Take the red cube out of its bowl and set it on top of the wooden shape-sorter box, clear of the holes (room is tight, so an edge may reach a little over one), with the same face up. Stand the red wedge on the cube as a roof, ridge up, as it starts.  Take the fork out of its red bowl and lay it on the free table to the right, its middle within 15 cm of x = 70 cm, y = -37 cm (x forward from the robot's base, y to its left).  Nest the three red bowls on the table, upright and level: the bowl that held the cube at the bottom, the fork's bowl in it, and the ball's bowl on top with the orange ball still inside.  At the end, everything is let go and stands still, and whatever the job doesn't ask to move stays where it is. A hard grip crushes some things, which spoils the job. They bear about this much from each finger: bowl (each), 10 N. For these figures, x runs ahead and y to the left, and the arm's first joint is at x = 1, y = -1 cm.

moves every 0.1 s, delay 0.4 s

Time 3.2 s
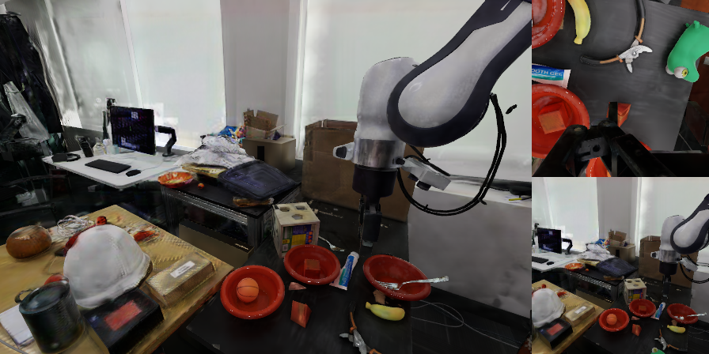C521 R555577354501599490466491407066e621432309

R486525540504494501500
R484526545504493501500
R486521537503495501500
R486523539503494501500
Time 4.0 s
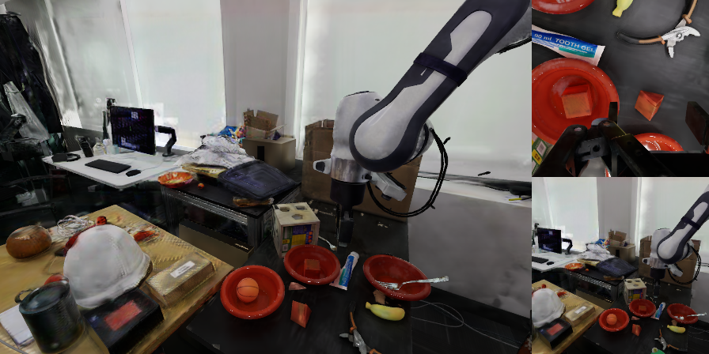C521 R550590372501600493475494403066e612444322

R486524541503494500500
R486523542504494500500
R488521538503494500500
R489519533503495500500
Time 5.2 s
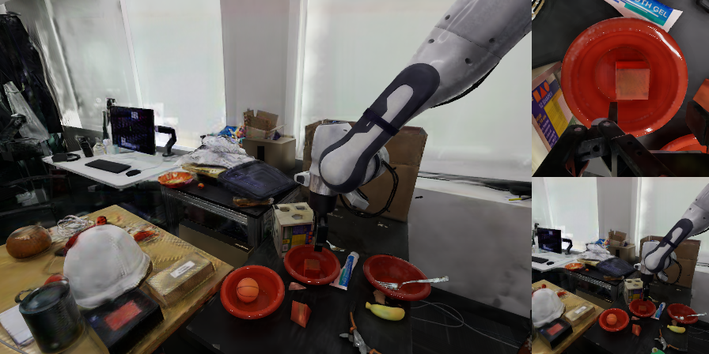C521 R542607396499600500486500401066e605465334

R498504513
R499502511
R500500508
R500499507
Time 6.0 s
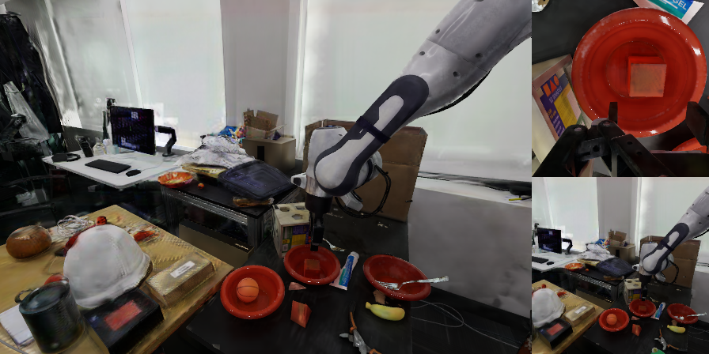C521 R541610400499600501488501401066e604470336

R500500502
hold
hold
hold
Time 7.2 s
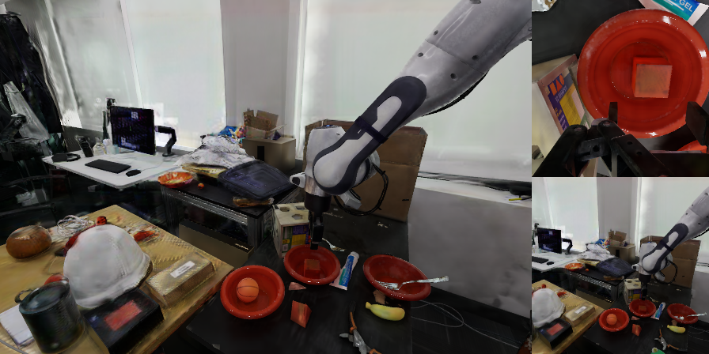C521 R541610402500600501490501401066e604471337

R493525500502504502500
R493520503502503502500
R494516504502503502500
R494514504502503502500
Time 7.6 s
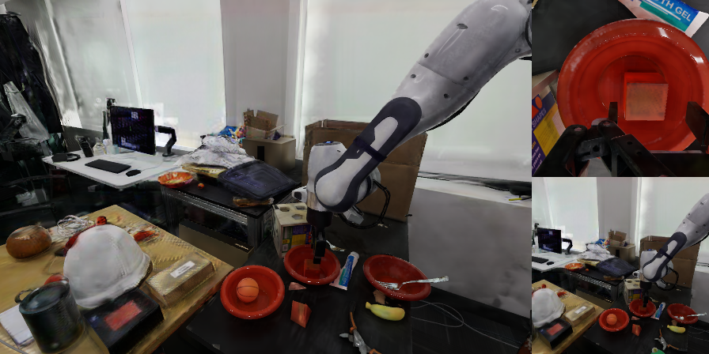C521 R543621398502600499489499401066e602477338

R494512503502503502500
R494512503502503502500
R495511503502503502500
R495511503502503502500
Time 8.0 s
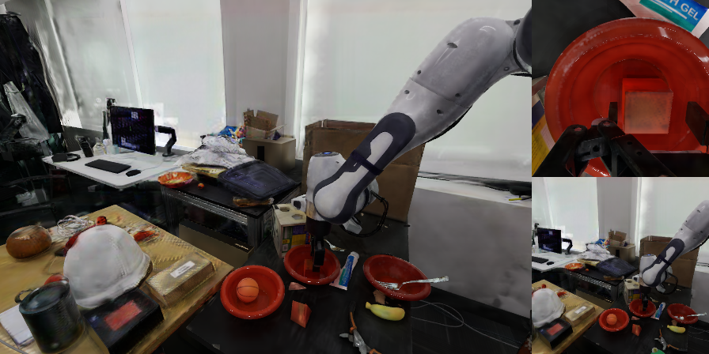C521 R543627398502600499488499401066e601482339

R495509503502503502500
R495506503502503502500
R495503503502503502500
R495502503502503502500
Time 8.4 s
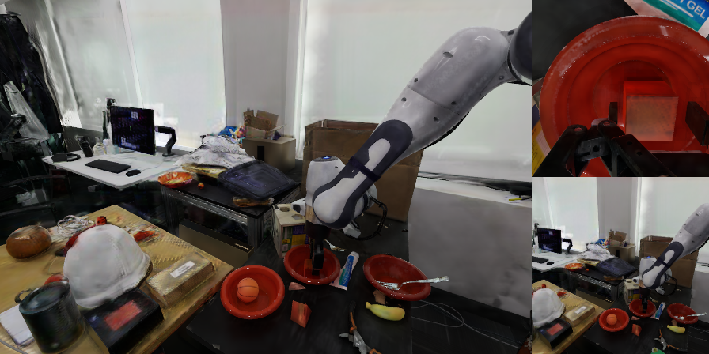C521 R543630398502600499488499401066e601485339

R495501502502503502500
R497501501502502501500
R498501500
hold
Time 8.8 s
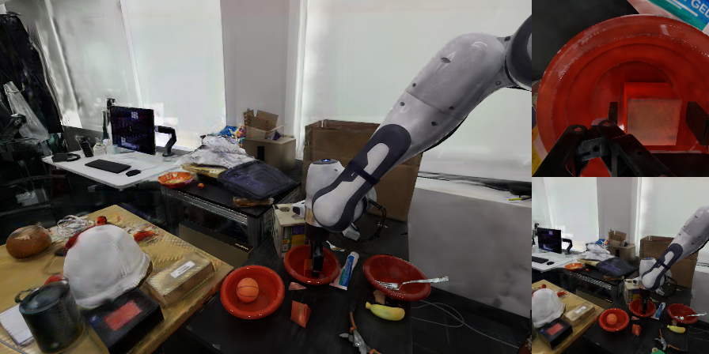C521 R543632398502600499488499401066e601486339

hold
hold
hold
R501500499500500500460
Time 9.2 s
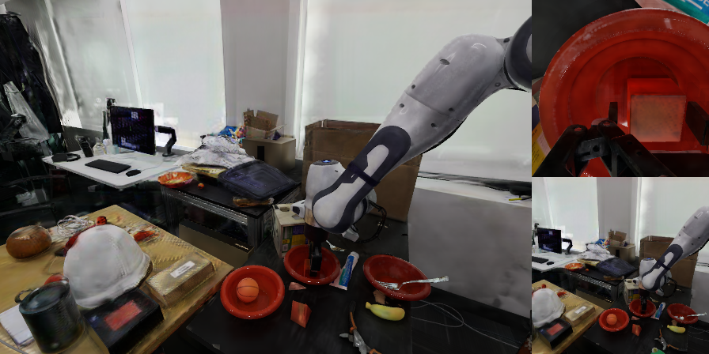C521 R542632399500600501486501401066e600487339

R501500499500500500460
R501500499500500500460
R500500499500500500460
R501500499500500500460
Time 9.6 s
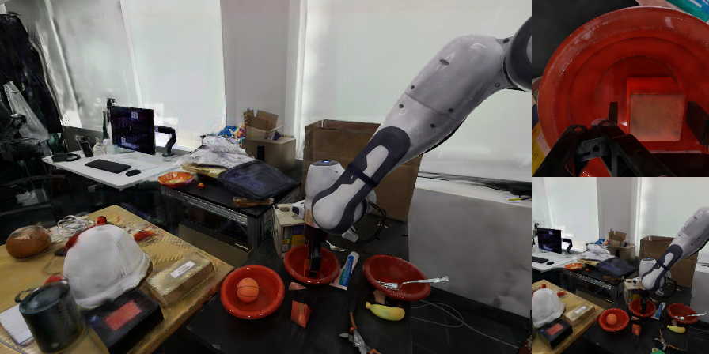C521 R541632399501600501486501401064e600487339

R501500499500500500460
R501500499500500500460
hold
hold
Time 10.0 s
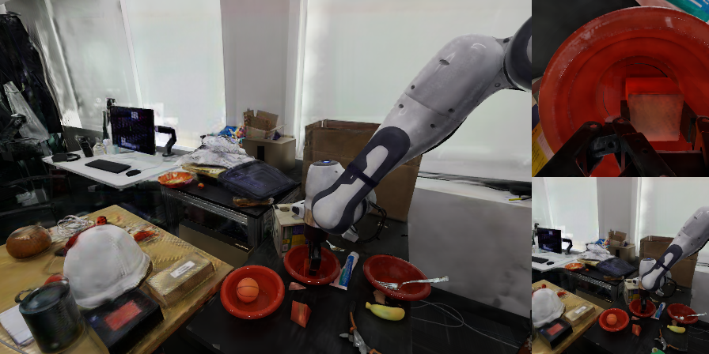C521 R541632399500600501486501401047e600487339

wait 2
R501486499500498500490
R501473499500496500490
R501452498499494500490
R502433498499492500490
R504420497499490499490
R507415494498489498490
R510417500497488498490
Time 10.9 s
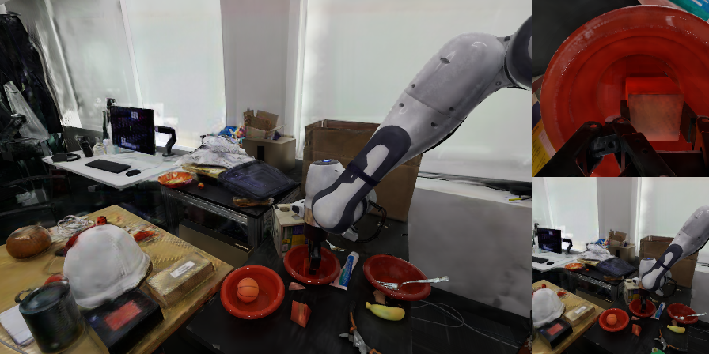C521 R541631399500600502486502401047e600485338

R512421507497486498490
R514436518497487498490
R515451528497487498490
R513464531498488497490
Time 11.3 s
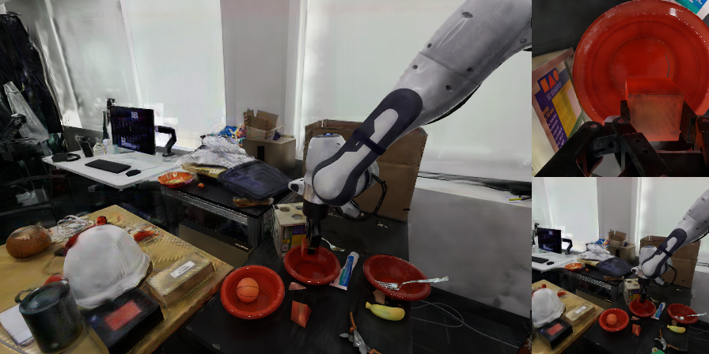C521 R539612402498600504493504400047e603472336

R509477538498489498490
R505485541498490498490
R503491541498491498490
R501496537499493498490
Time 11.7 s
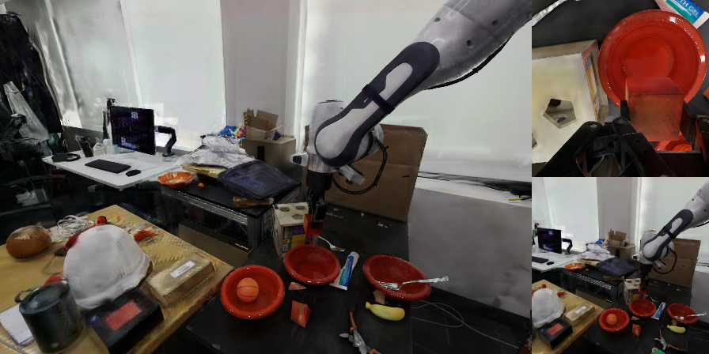C521 R541594408498600503504503400047e608462335

R500500533499494499490
R499501529499494499490
R499500525499494499490
R500498523499495499490
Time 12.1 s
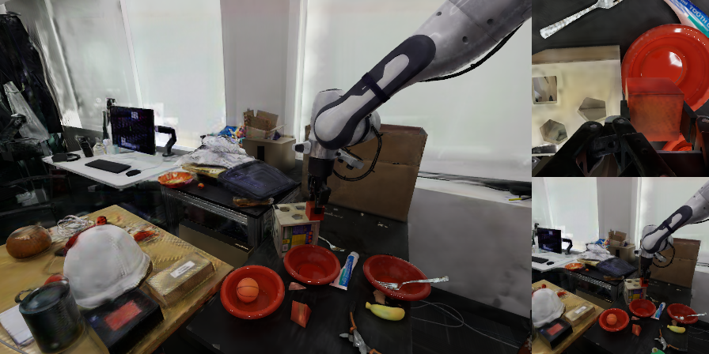C521 R544589418499600502511502401047e610464338

R500497520499496498490
R501497519499496498490
R501497518499496498490
R502497518499496499490
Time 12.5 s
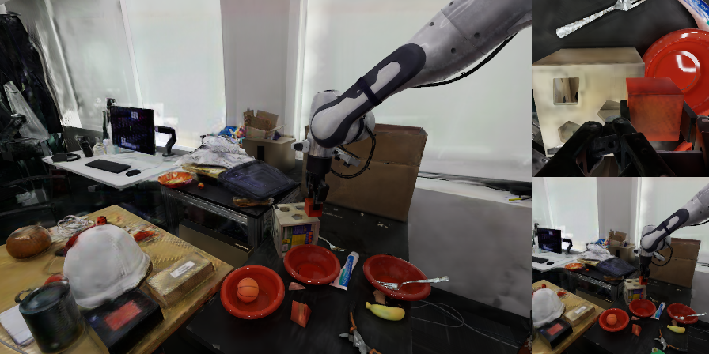C521 R544589424498600502514502401047e610469341

R503497517499496499490
R503497514499497499490
R502497510499497499490
R502496508499498499490
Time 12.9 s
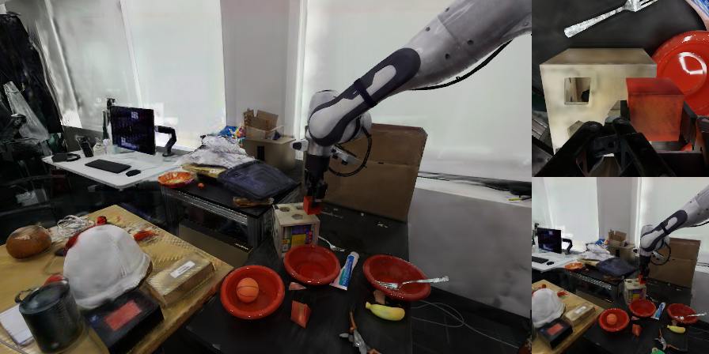C521 R544589427499600502516502401047e610472342

R502496506499498498490
R503496506499498498490
R502496506
R501498505
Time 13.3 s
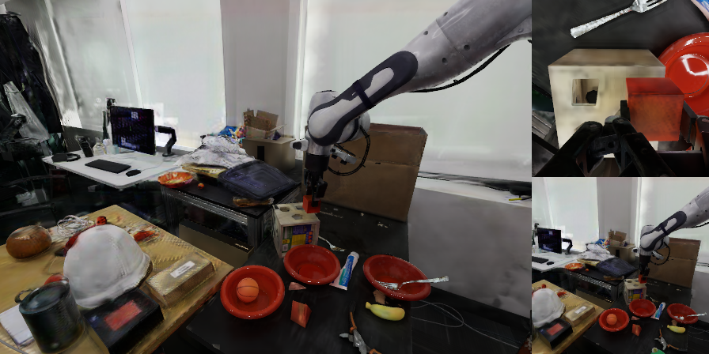C521 R544590430498600502517503401047e610474343

R501499503
R500501501
hold
hold
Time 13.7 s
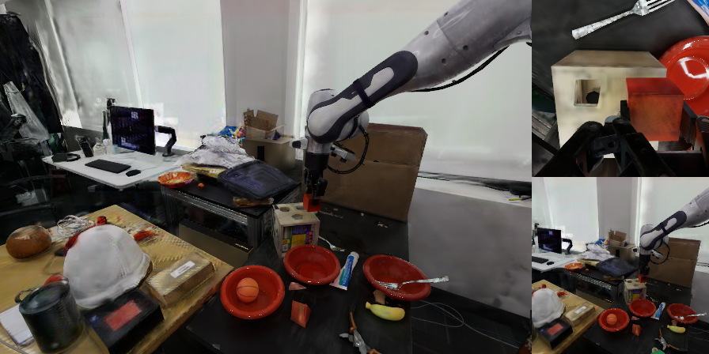C521 R544589431500600502518502402047e611475344

hold
hold
hold
R500506499
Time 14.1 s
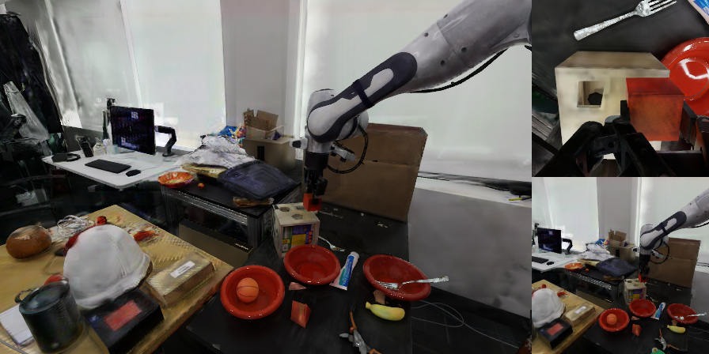C521 R544589432500600501518501402047e611476344

R500512499
R500514499500501500490
R499516500
R498514501
R497513503
R497512503
R496511504
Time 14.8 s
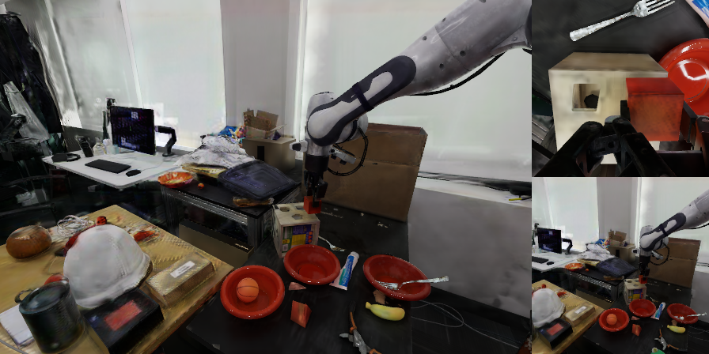C521 R545591430501600500518500402047e611477345

R496511504
R496509504
R496507504
R496504504
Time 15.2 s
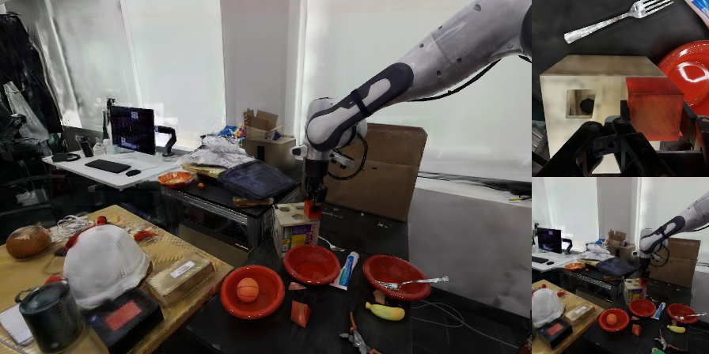C521 R545595430501600499518499402047e611479345

R496502504
R496501504
R496501504
R498502503
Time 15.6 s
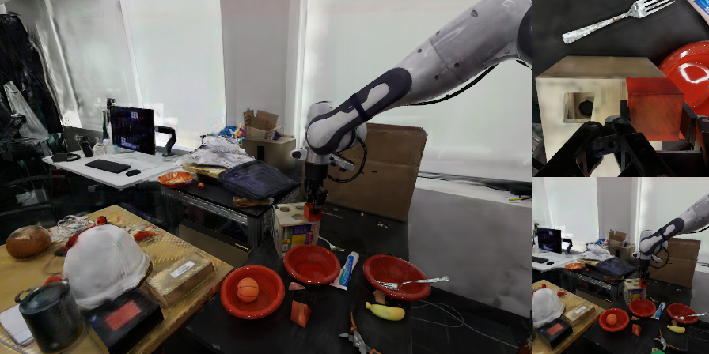C521 R545597430501600499518499402047e611481345

R499502502
R500502501
hold
R501500501500501500525
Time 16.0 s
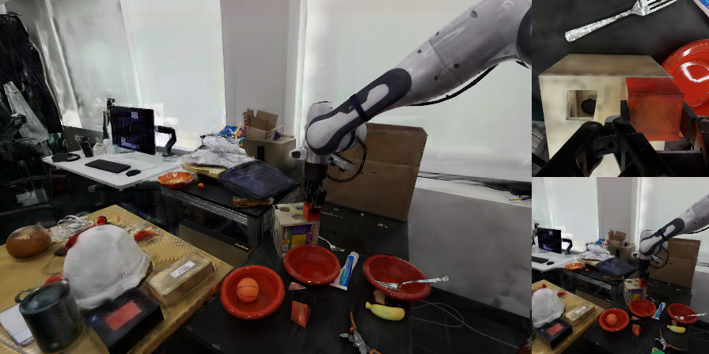C521 R544597430500600500518500402047e610481345

R501500500500501500525
R501500500500501500525
R501500500500501500519
R500500499500500500510
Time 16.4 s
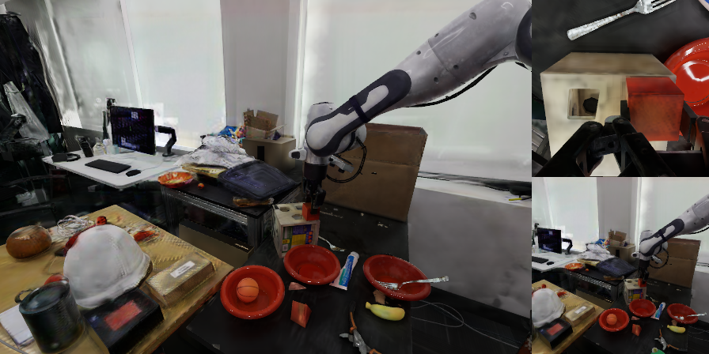C521 R544598431500600501518501402047e610481345

hold
hold
hold
hold
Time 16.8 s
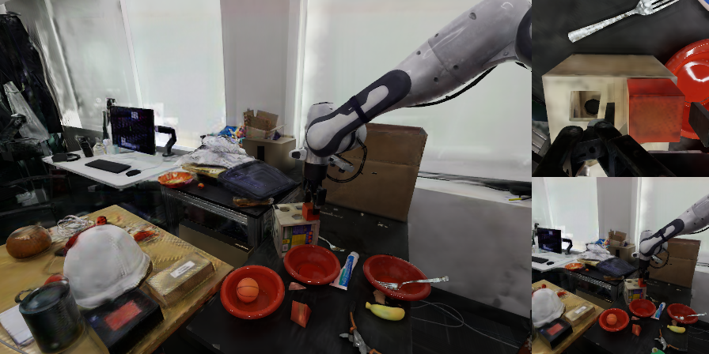C521 R544598431500600501517501402072e610481345

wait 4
R501485499
R501470499
R514459490499503500500
R528452480499505499500
R541463469498508498500
R549476462497509498500
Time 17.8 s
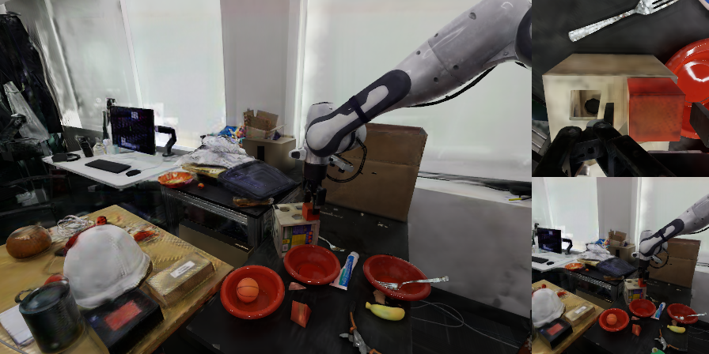C521 R544597431500600502518502402072e610480345

R552488458497509498500
R541494464498506498500
R540495464498506499500
R540495464499507499500
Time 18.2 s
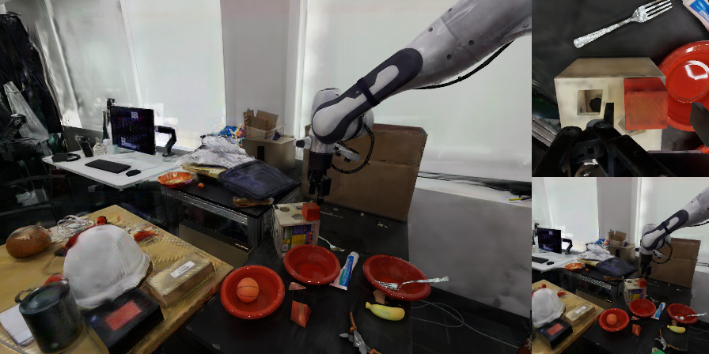C521 R549588430500600503513503401072e613471343

R543494462499508499500
R535492468499506499500
R535492467499507499500
R536492466499507500500
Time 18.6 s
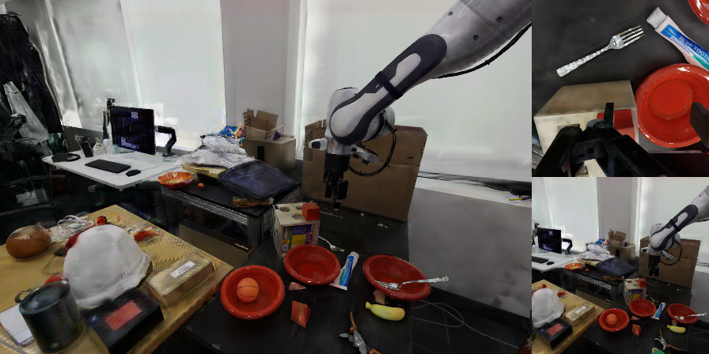C521 R560588423502600502506501400072e617460340

R540494464499508500500
R533493469499506500500
R534494469499506500500
R534495468499507499500
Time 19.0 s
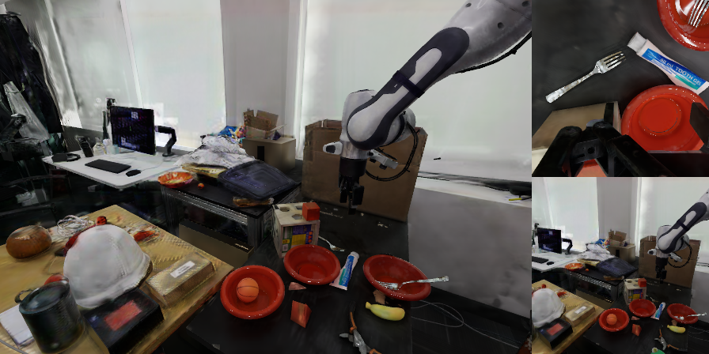C521 R571589416504600501499501400072e620453337

R538498465499508499500
R529496470499506500500
R530498470500506500472
R532499469500507500472
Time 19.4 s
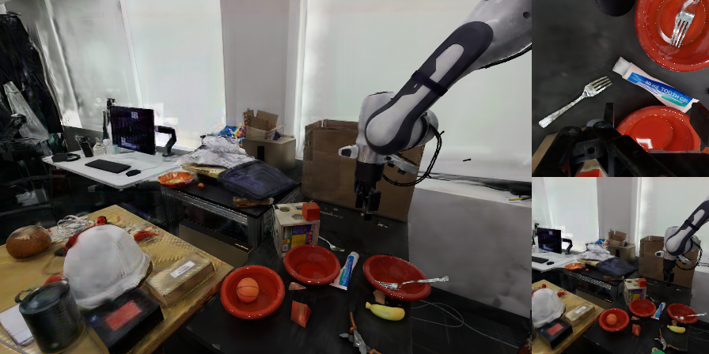C521 R581590409505600500492501400072e623448334

R537502467500508500475
R529500472499506500484
R529501472499506500494
R529502472499506500500
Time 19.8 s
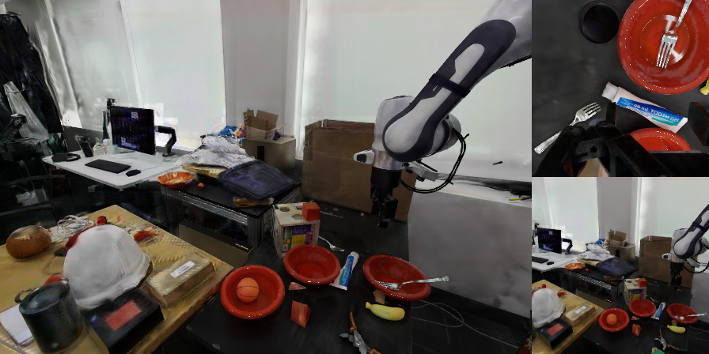C521 R590592403507600500485501401064e625444332

R533505469500507500500
R526503474500506500500
R526505473500506500500
R526506474499507500500
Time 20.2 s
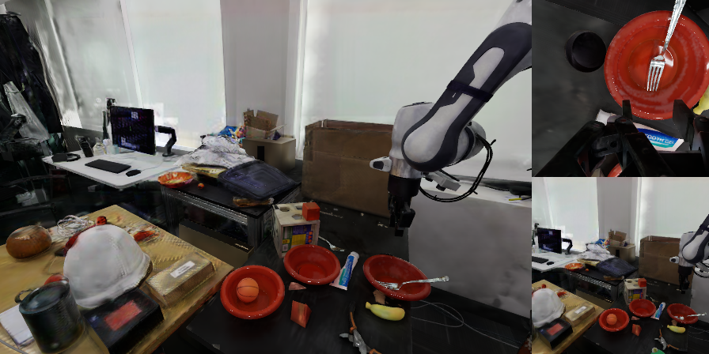C521 R600596396508600499478501403044e627442331

R527507474499507500500
R524506477499506500500
R520506480500505500500
R515505482500504500500
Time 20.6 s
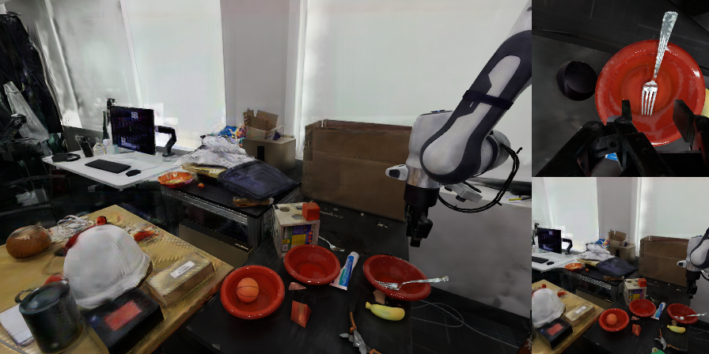C521 R610600390509600499471501404044e628442331

R511505485500503500500
R509505487
R507505489499502501500
R506505490
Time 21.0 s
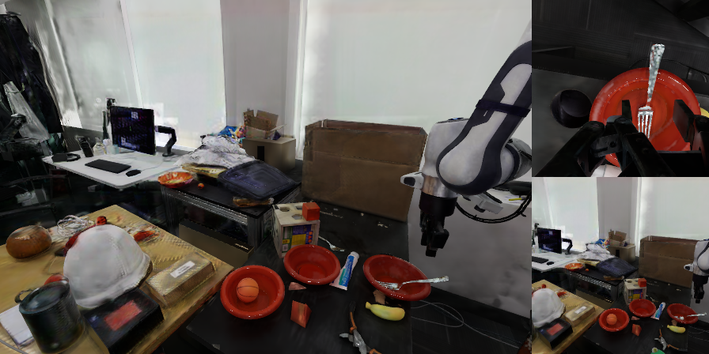C521 R618603384510599498465502406044e629442331

R505505491499502501500
R504506492
R503506491499501501500
R501505492
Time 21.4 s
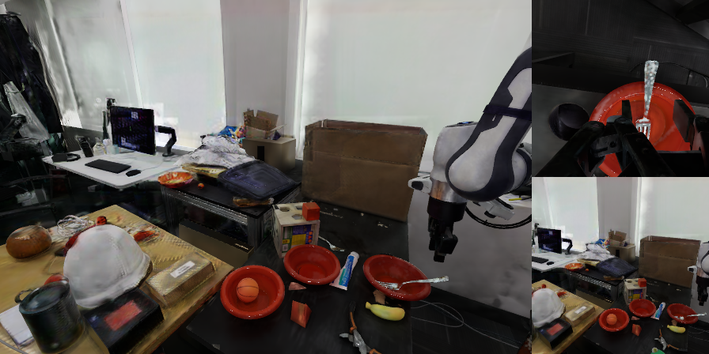C521 R621604381511599498463502407044e630442331

R499503494
R497501495
R496500496
R496500496
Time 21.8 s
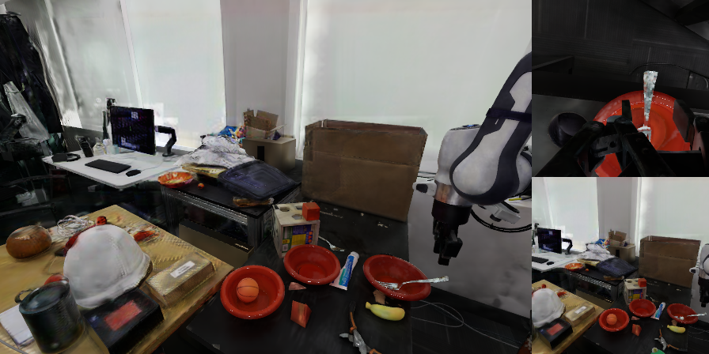C521 R624606380511599497461502408044e630442332

R496500496
R496500496
R497500497
R498500498
hold
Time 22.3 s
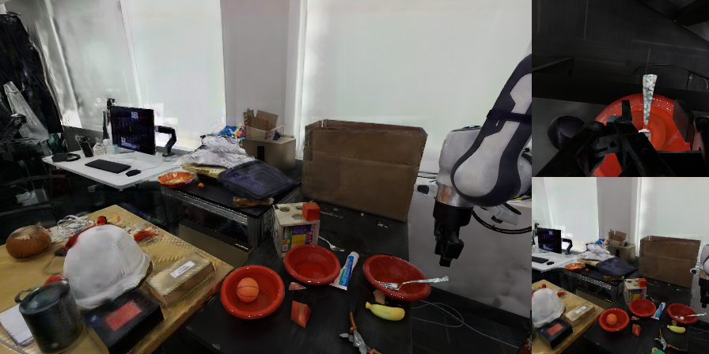C521 R624606380511599497461502408044e630442333

hold
hold
R502506499499499496500
R504514498498498493500
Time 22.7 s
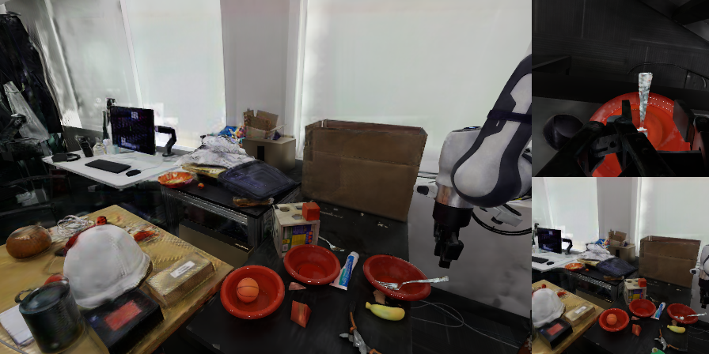C521 R623607379510599497461501408044e631443333

R506525497497496490500
R506532498496496488500
R506534501496496488500
R505527505497497490500
R506523507498498492500
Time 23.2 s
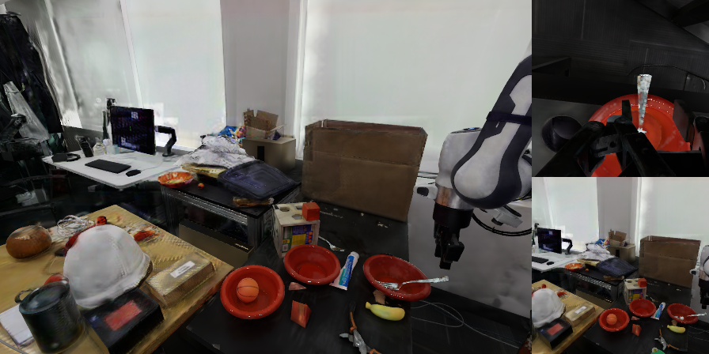C521 R624608378511599496462501408044e629444333

R506519508499499494500
R506517509499499495500
R505515508499500496500
R504514508500500496500
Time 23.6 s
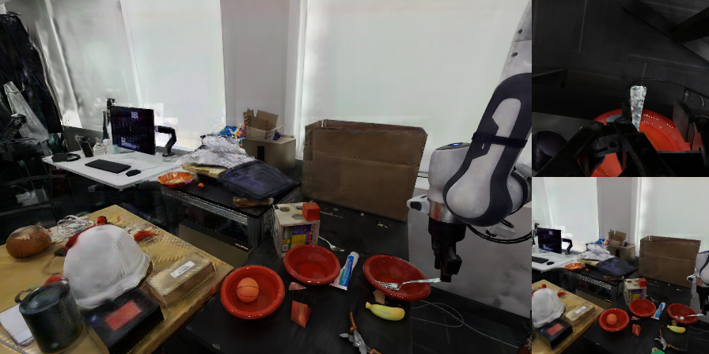C521 R624616375518598493465500406044e622450335

R504514508500500496500
R504514508500499497500
R503514508500499497500
R503511508
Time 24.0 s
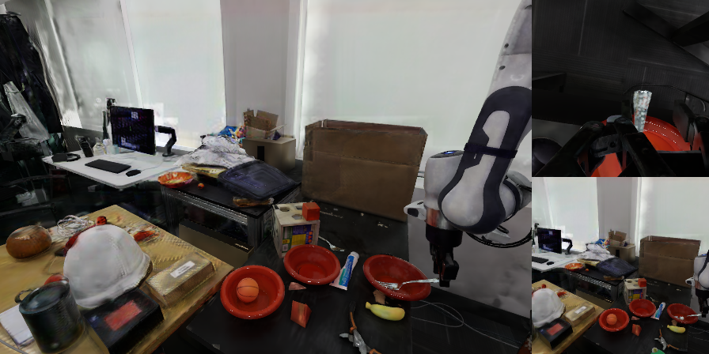C521 R624620375520598493465500406044e620454337

R502508508
R501506507
R501505507
R502504506
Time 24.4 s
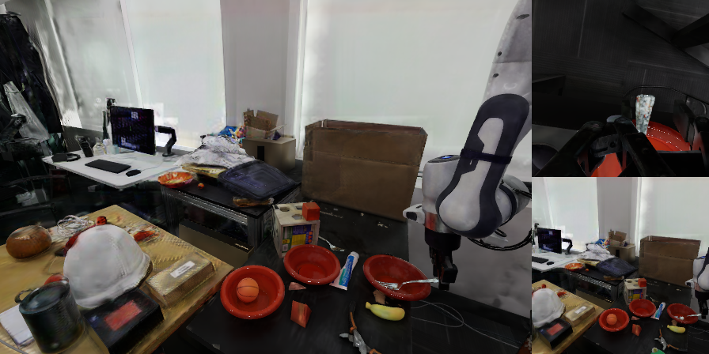C521 R625622375521597492465500406044e619456338

R503503504
R503501502
hold
hold
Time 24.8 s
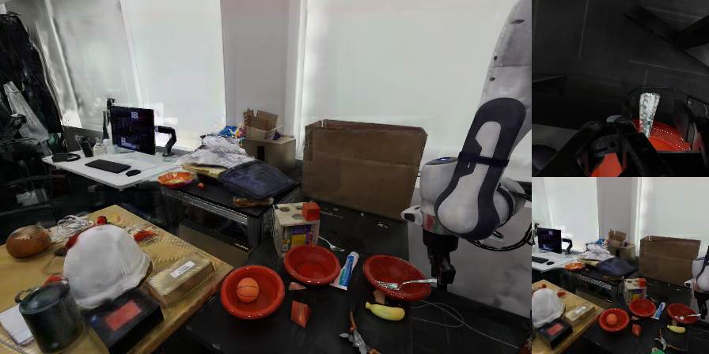C521 R625624376522597492465500406044e618457339

R500498499
R499498498
R500498498
R500498499
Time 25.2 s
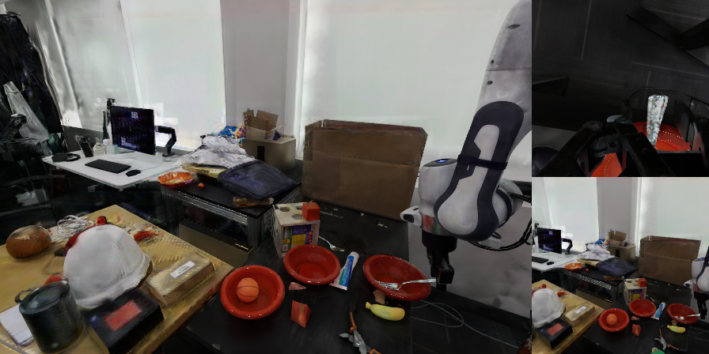C521 R625625378523597493465501406044e618458340

hold
hold
hold
hold
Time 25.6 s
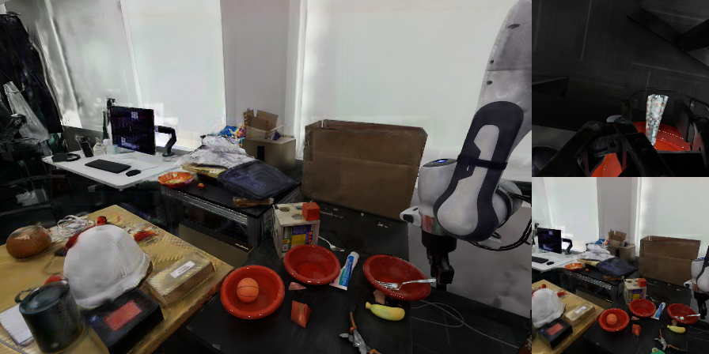C521 R625625377523597493466501406044e618458340

hold
R499499500500500500460
R499499500500500500460
R499499499500500500460
R500499499500500500469
R500499499500500500478
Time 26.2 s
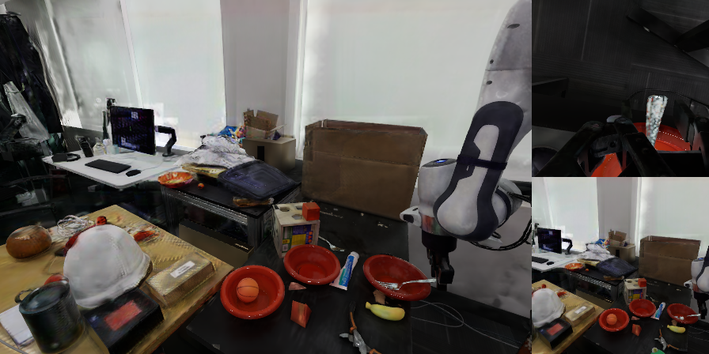C521 R625625377523597493465501406043e618458339

R500499499500500500486
R500499499500500500486
R500499499500500500486
hold
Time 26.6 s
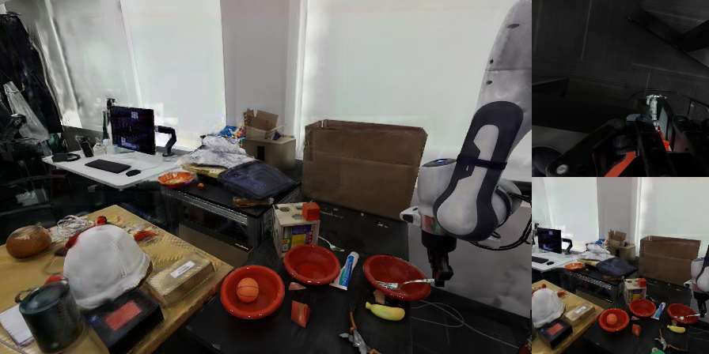C521 R625625377524597493466501406014e618458339

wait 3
R500486500501501503490
R500472500502501505490
R500456512503500510490
R500445523505500514490
R500456535505499515490
R502470542505499514490
R501485542504499512490
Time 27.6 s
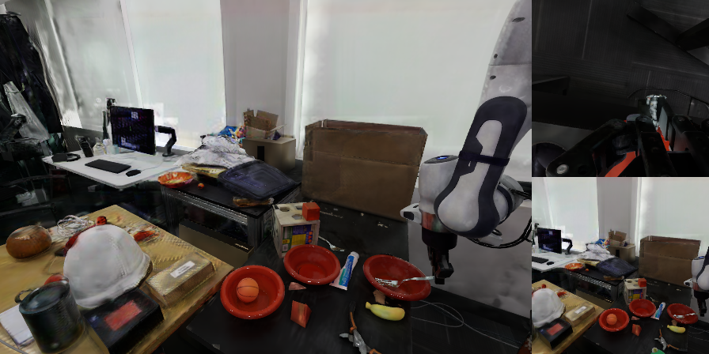C521 R625621378522597493465502406014e620455338

R498499544503499511490
R494507548503498511490
R492511551502498510490
R493515553502499510490
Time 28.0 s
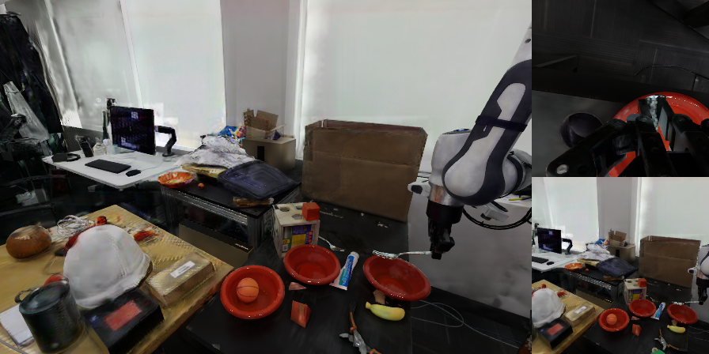C521 R626608388510599498464502407014e632446337

R493518555502499510490
R493519555502499511490
R493520556502499511490
R493520557503500511490
